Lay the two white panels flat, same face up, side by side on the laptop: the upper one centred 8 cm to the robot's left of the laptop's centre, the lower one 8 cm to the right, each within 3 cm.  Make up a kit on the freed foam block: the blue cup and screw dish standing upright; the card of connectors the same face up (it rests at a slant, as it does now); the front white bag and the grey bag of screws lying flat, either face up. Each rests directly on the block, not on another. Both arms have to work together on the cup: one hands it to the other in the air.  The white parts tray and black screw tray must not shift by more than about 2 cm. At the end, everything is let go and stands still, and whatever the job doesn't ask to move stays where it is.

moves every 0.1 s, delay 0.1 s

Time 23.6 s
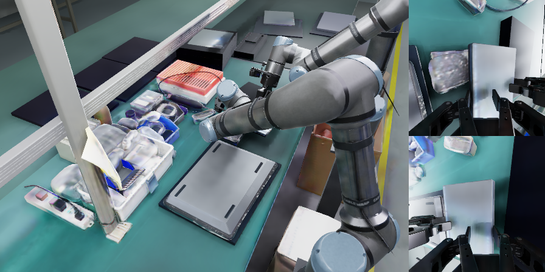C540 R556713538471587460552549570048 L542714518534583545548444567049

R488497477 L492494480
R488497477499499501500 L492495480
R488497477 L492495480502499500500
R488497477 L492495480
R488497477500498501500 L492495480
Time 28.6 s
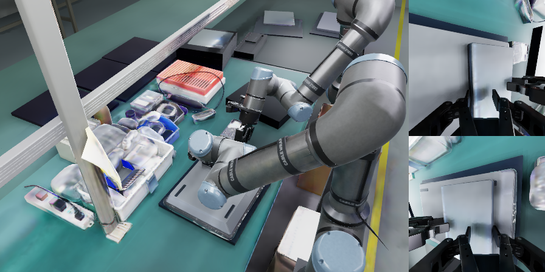C540 R530717478475587458546549574048 L518717457530582548543443570048

R497499498
R499499500 L499501500
R500498502 L498500498
R500498503 L497499497
R501498503 L497499498
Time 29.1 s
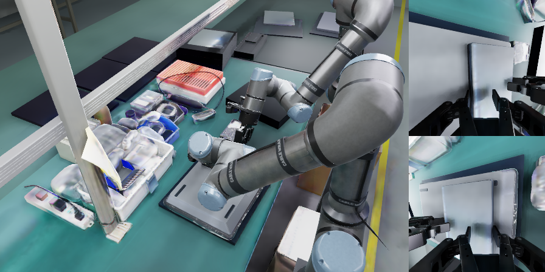C540 R530718478474587458546550574048 L517718457530582548543443570048

R501498504 L497498497
R501497504 L497497497
R501496504 L497497497
R501497503 L497497497
R500496502 L498496499
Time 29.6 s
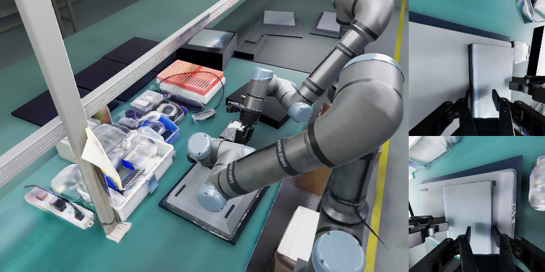C540 R530718479474587457546550574048 L517718456531582548542443570048

R499496500 L499496501
R498496499 L500496502
R497496498 L500496503
R496496497 L500496504
R496496497 L500496505
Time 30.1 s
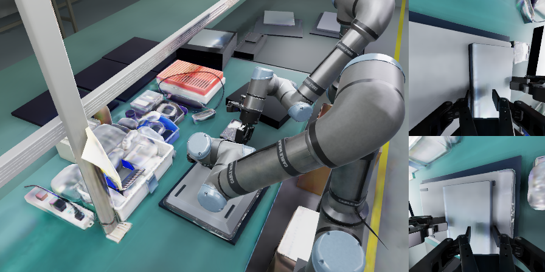C540 R530717479474587457546550574048 L517717456531582548542443570048

R497497497 L500496504
R497497498 L500496504
R497497497 L500497504
R497497497 L500496504
R497497498 L500497504
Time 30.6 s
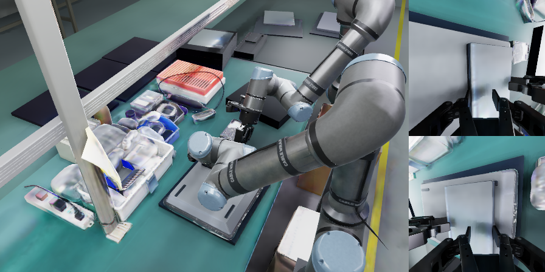C540 R530717478474587457546550574048 L518717457531582548542443570048

R498498499 L499497503
R498497499 L499497503
R498497499 L499497503
R498497499 L499497503
R498497499 L499497503
R498497499 L499497503
R498497499 L499497503
R498495498 L499495502
R497493498 L499493502
R496490496 L498491500
R495488494 L497488498
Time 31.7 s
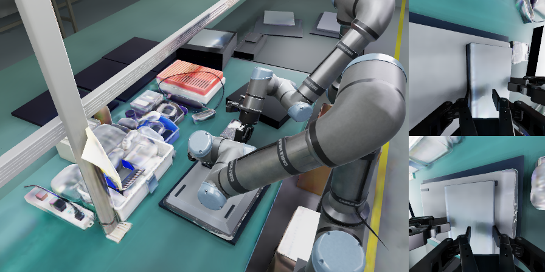C540 R530717478475587458546549574048 L518717457530582548542443571048

R492487489 L495488493
R490486484 L492488489
R491489486 L493490490
R490490483 L492492488
R489492481 L491493486
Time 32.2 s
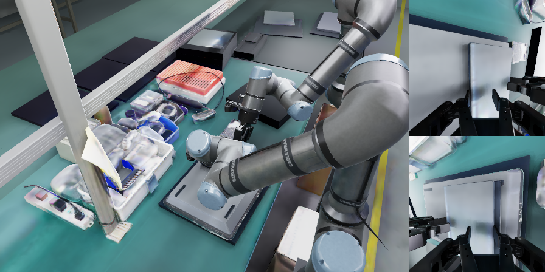C540 R528714476475587458546549574048 L516714454530582548542443570048

R488493481 L491495485
R487495479 L490496483
R487496478 L490497482
R487496477 L490497481
R486496477 L489497481
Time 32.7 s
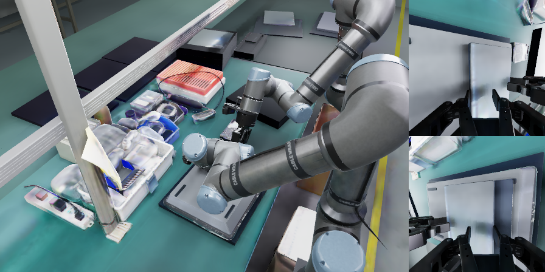C540 R525714470475587458546549574048 L513713449530582548543443570048

R486496476 L489498480
R486496476 L489498480
R486497476 L489498480
R486497476 L489498480
R486497476 L489498480
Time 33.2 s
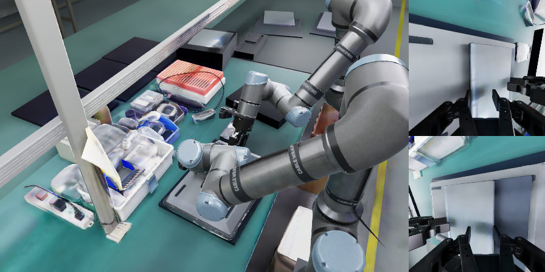C540 R522714464475587458546549574048 L510713443530582548543443570048

R486497476 L489498480
R486496476 L489498480
R486496476 L489498480
R486496476 L489498480
R486496476 L489499479
